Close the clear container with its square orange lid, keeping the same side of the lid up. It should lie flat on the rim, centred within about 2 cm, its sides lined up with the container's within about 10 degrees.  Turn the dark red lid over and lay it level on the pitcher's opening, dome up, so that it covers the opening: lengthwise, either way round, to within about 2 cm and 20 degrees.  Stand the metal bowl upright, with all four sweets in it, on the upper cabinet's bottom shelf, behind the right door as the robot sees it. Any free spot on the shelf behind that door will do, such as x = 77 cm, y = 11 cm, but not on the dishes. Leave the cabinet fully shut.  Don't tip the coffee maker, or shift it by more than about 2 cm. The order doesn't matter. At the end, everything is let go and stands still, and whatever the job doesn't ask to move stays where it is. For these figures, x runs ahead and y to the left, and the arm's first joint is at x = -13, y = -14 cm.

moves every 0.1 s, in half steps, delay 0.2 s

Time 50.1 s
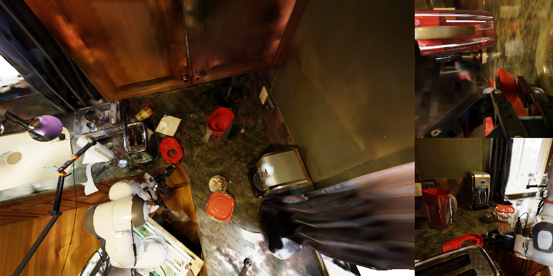C566 R446809341568516571486599491021e413688255

R508484477
R510498483
R509502487
R510500489
R508500492
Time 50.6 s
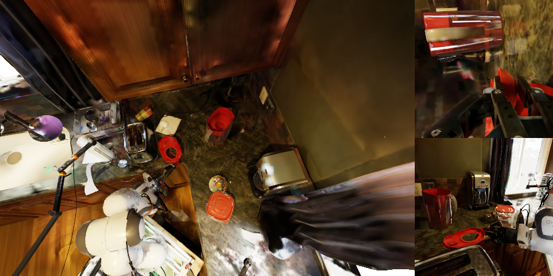C566 R447802339567518572483598491021e414682243

R505498495
R503496497
R501496498
R500496500
hold
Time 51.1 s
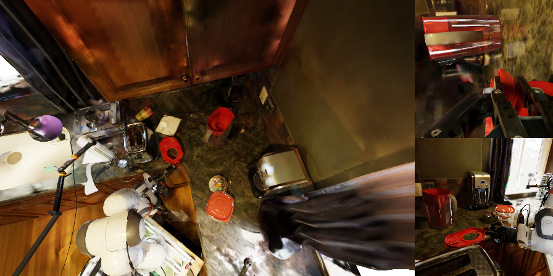C566 R448802338568519570483598491021e414682242

hold
hold
hold
hold
hold
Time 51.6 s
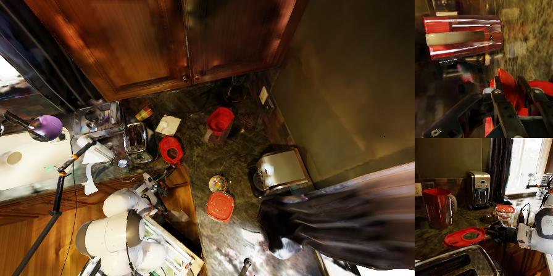C566 R448802338568518571483598491021e414682242

hold
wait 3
R500490500495502505490
R500478500491504513490
R500456500482510525490
R503432503476514535490
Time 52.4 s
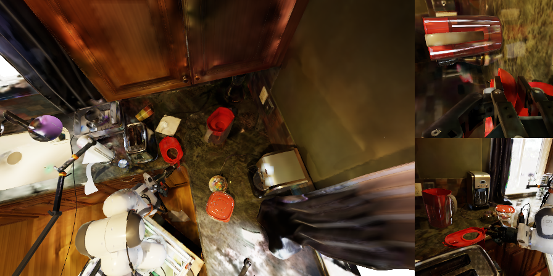C566 R447802338569520570482598490021e414681240

R506412507475518540490
R506402509474518542490
R506406509474518544490
R506414509474518544490
R509422510476518544490
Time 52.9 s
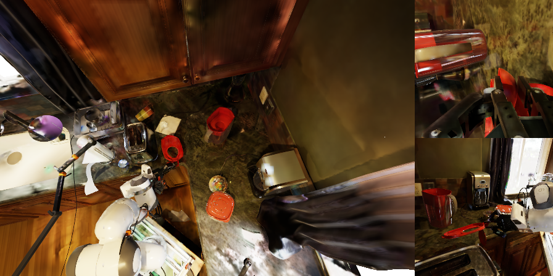C566 R447792337569546556459588478021e414678221

R511428511476520544490
R514432515476520544490
R513436517477522545490
R515438519478524543490
R517440518476526544490
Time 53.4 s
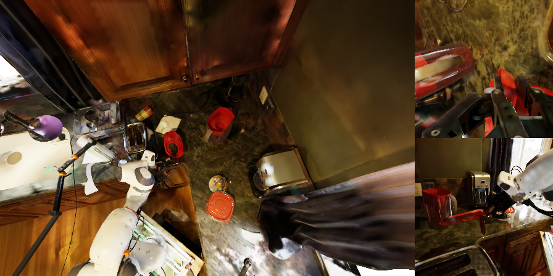C566 R448776338558572538432568474021e415679207

R517442518476526544490
R520444522476528544490
R524448527478528543490
R528452534478530543490
R531456539481530544490
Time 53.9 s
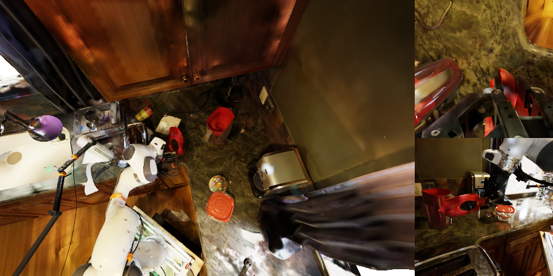C566 R451762338538590522411542481021e418679207

R534458543481532544490
R539460546483532544490
R542460549485532543490
R547464552487532545490
R553468552489532544490
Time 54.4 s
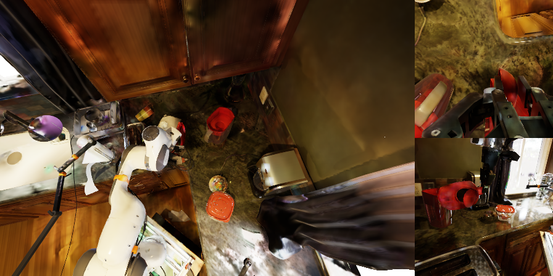C566 R455750341511599512401512497021e421678216

R559474553491532544490
R564478553493532543490
R566484555495532543490
R568488554497530544490
R571496556501530543490
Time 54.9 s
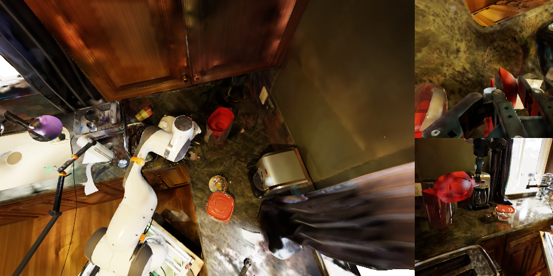C566 R462741348482597514403480516021e425679229

R571500556503528543490
R572508553505528542490
R572512553507526542490
R572518551511526541490
R571524549513524540490
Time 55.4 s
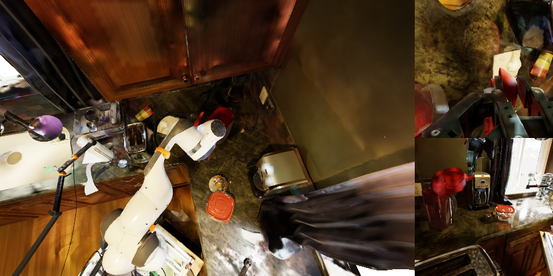C566 R473736356458586528419450530021e430683241

R569530548515522540490
R568536546517520541490
R566544545519518540490
R563550543521518540490
R561558542523516539490
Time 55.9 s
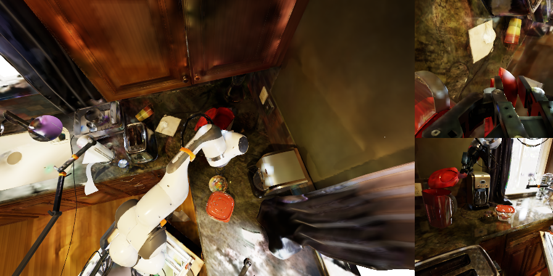C566 R485735364443566549441426531021e437687247

R554564540525514539490
R547572535529512540490
R542576532531510539490
R537582530533508539490
R529582525532506535490
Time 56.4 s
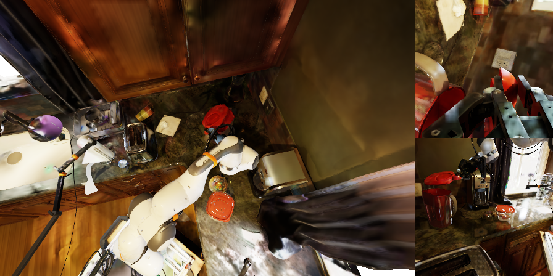C566 R497740371438539568464409519021e445693253

R519570518524504527490
R512566513521502523490
R507556511518500520490
R504552509515498519490
R504552507513498517490
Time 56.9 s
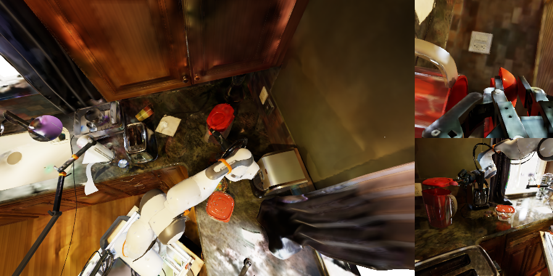C566 R503749375438512578481402500021e452699258

R502550506510496516490
R501550504510496514490
R501550504510496514490
R501550504510496514490
R501548502507496513490
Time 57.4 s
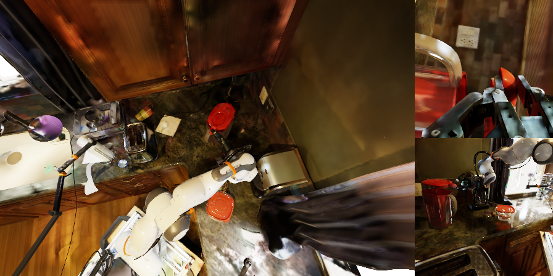C566 R504752376439499579487401489021e456703260

R499544502503496512490
R496538501500494508490
R496532501498494507490
R496530499498494507490
R496530501497494505490
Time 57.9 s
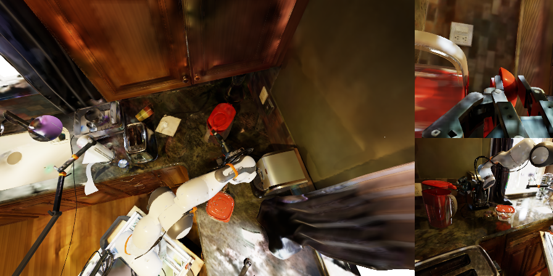C566 R505755376440493579491402484021e459706261

R498528501497496505490
R499522502497496503490
R501512502
hold
R502496501
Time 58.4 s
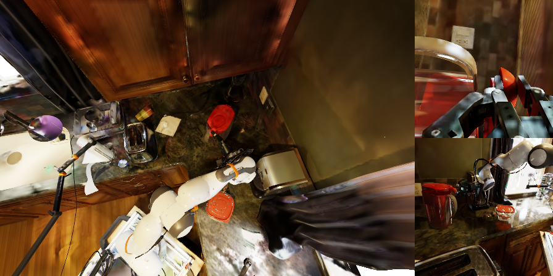C566 R504758376438492578493401484021e460708262

R500494500
hold
hold
hold
hold
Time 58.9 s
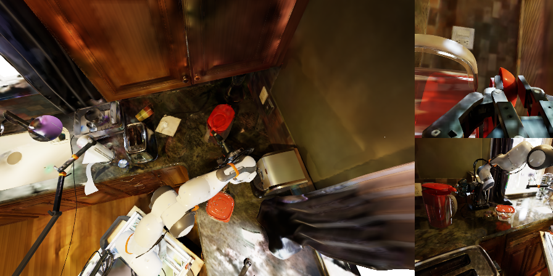C566 R504758377438492578493401484021e460709263

hold
hold
hold
hold
hold
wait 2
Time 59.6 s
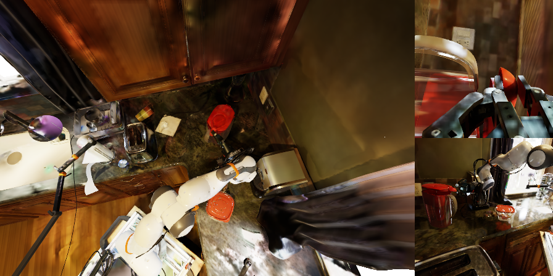C566 R504758377438492578494401485021e460709263

hold
R499506498
R499512498
R499510498
R500516500
R500520500
R500518500
R501520502
R501522502
